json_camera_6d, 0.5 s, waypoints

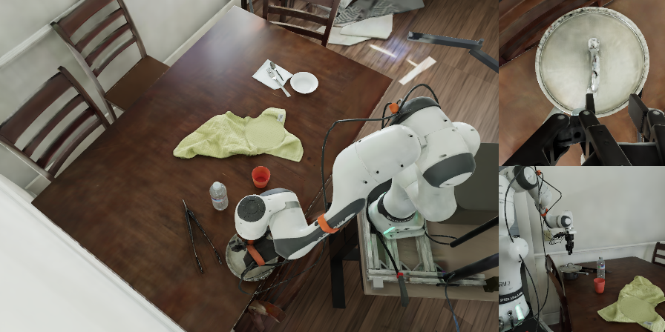R 2 264 1148, 0 47 88, -90 39 -21, 40. Camera 1363, 0 -46 -89
{"arm": {"position": [0.002, 0.264, 1.148], "rotation": [0.442, 0.792, -0.420, -0.897, 0.390, -0.208], "gripper": 0.040}}

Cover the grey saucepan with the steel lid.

{"arm": {"position": [0.009, 0.260, 1.149], "rotation": [0.443, 0.796, -0.413, -0.896, 0.393, -0.206], "gripper": 0.040}}
